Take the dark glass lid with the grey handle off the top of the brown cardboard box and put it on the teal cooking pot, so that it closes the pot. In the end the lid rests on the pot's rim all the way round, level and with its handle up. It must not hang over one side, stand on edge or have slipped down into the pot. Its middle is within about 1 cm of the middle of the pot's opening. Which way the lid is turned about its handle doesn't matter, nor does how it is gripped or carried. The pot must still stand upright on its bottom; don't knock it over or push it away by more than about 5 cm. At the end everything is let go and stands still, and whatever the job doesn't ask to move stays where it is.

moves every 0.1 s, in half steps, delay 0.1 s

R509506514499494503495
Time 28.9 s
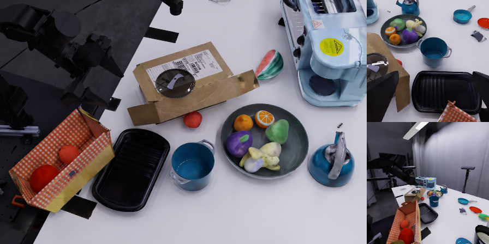C556 R459713418573565478469502405086

R519512527500486504500
R534520547498472507500
R545526558500462511500
R548528565498454511493
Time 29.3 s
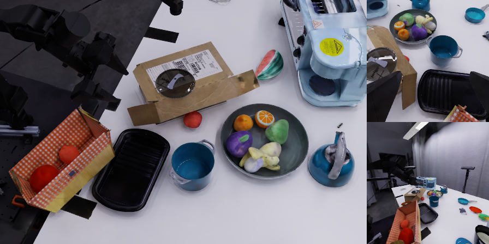C556 R464717425572568487481501402080

R546530562497452514493
R543530559497450514493
R542532557497450514500
R545534558499450513493
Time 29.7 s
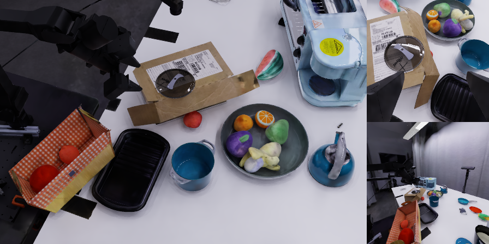C556 R473723437566574511515501401070

R546536560499450513500
R544538554499456513494
R543540548498462511500
R535536536498474507494
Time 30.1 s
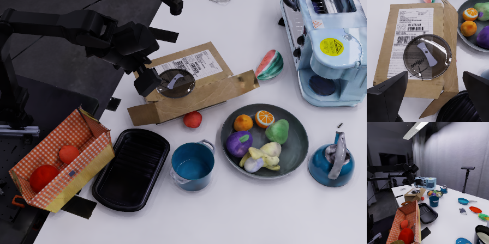C556 R481730448554579528543503410064

R528530524499484503500
R513516512498494501500
R506504504
hold
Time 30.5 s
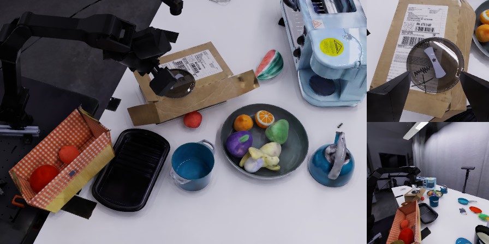C556 R486736453546581535554505416057

hold
hold
R509508507497496499500
R523518515495492498500
R529528521490488495493
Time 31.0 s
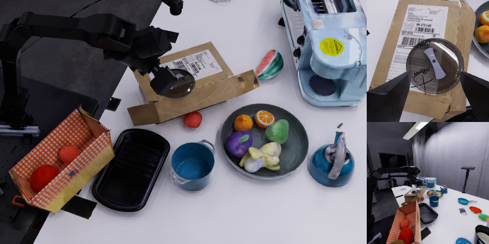C556 R487737454547582534556503417057

R531532520489486493493
R525534514492490495493
R519534512492494496500
R514528508496496500493
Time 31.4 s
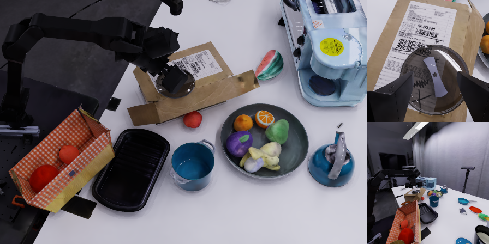C556 R492743458547582533562496422047

R510526503
R504520500500500500494
R503516501
R501508502500500500460
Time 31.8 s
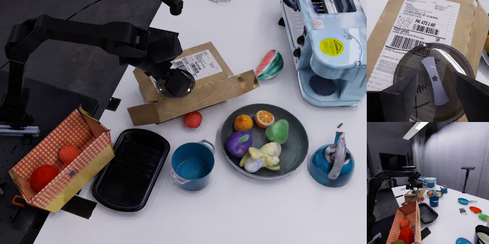C556 R494748458546582532563495423039

R500502500500500500463
R500498500500500500477
R500500500500500500491
R500500500500500500491
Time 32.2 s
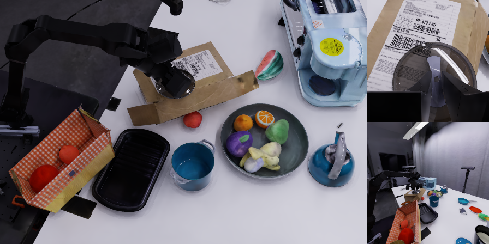C556 R494749458546582532563495423009

R499500498500500500491
R501486502
R500474500
R502462493
R505456483
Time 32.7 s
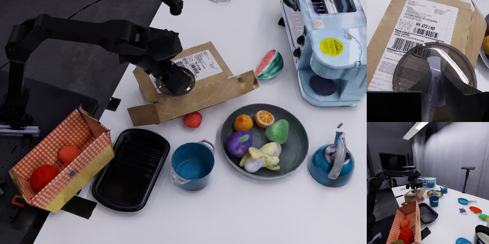C556 R494745458546582532563495422009

R503472486
R501492497
R499504503
hold
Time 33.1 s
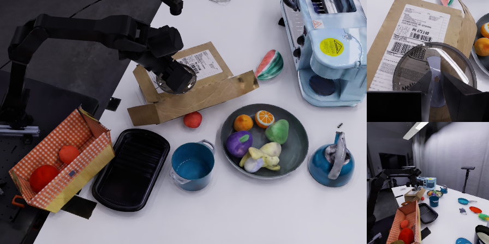C556 R495741456546582532563495422009

hold
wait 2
R505498479502506499491
R510494458502514499491
R518494423504528499491
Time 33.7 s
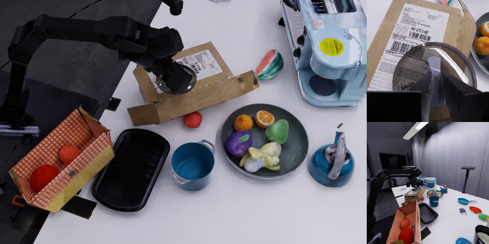C556 R495741454547582532561495421009

R523498406504538499491
R524502397506548498491
R523506395506552500491
R523512395506554500491
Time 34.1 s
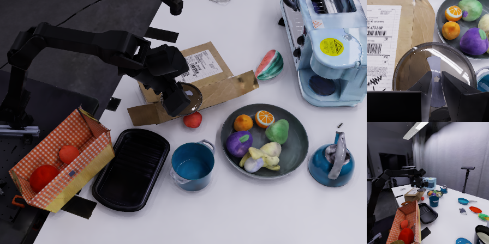C556 R499741435555581519537497407009

R521516396508554499491
R521520396506552498491
R522524398506548498491
R520526409504540499491
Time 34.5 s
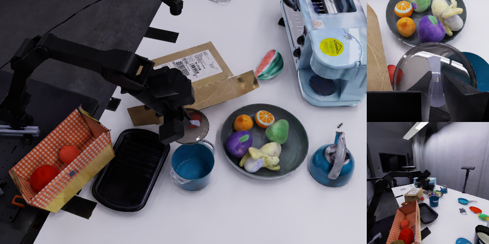C556 R504745415559581502501501400009

R516528424504530499491
R512528446502516499491
R509524460500506500491
R503514480
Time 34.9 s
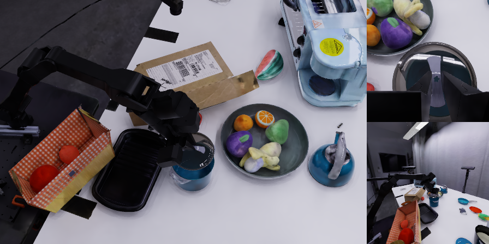C556 R506751401558581492483503401009

R502502493
hold
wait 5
R500512500
R499522503
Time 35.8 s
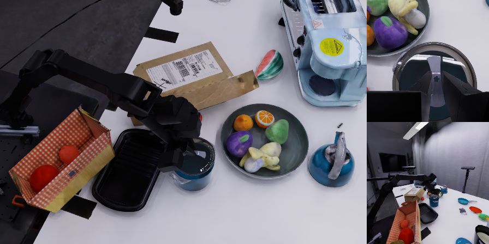C556 R506752399558581492483503402009

R498526501
R498524501
R498520501
R498518501
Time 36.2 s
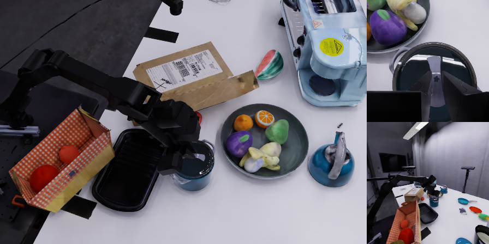C556 R506757400558581492483503401009

R500514500
R500508500
R500506500
R500506500
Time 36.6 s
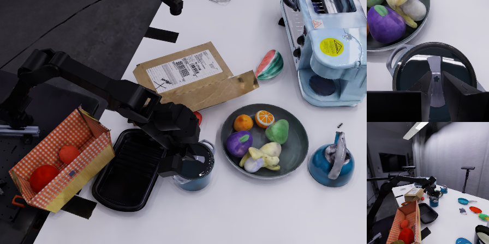C556 R506759400558581492483503401009

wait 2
R498502501500502500517
R498502501500502500517
R498504501501500502516
hold
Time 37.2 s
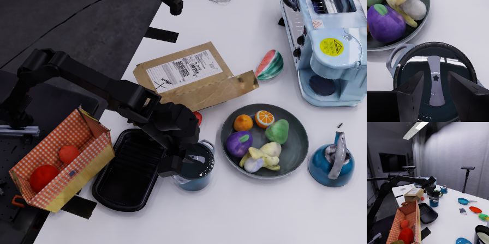C556 R506759400558581492483502402027

hold
hold
hold
R494484500500500500511
R490472502500500500511
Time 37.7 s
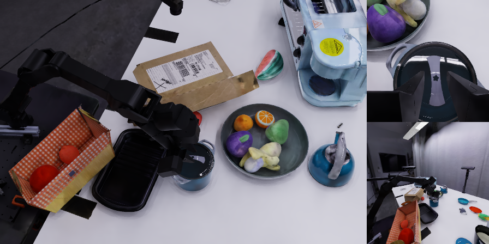C556 R506759400558581492483502402028

R478452504499500498513
R466444506499500498505
R458452507500500500511
R458460507500500500507
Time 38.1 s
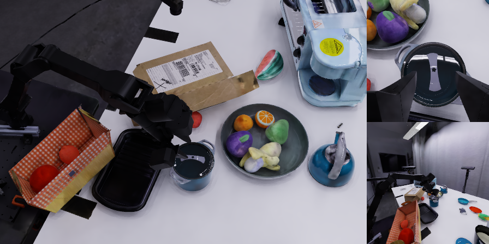C556 R501750401558581492482502402045

R466470506500500500511
R474480505500500500506
R486490503500500500505
R496496501
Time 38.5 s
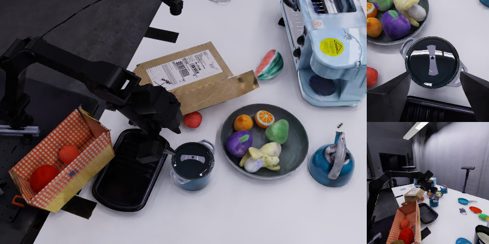C556 R495745402558581491482503402057

hold
hold
hold
hold
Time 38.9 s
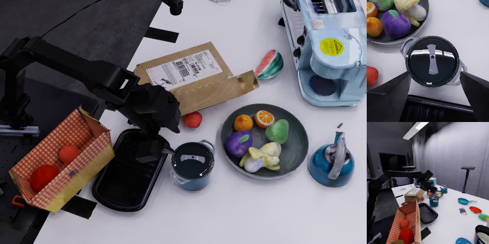C556 R494745402558581491482503402057

hold
hold
hold
hold
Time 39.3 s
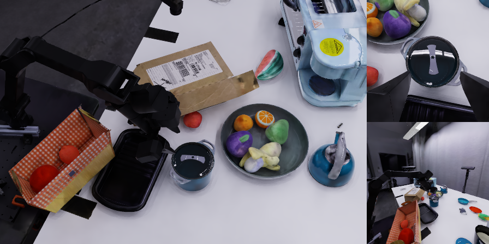C556 R495744402558581492482503402057

hold
hold
hold
hold
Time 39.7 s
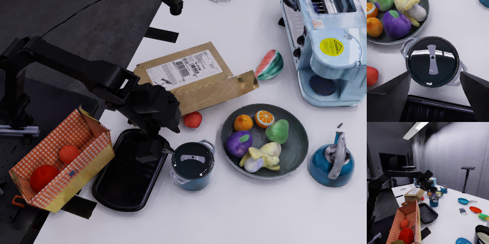C556 R495744402558581492482503402057

done
